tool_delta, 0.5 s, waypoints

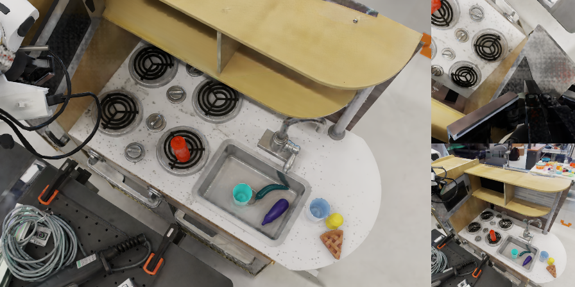R -317 691 367, -3 98 21, -99 0 -16, 1. Camera 1078, 0 94 35, 100 0 0

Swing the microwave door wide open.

R506491499500499500500
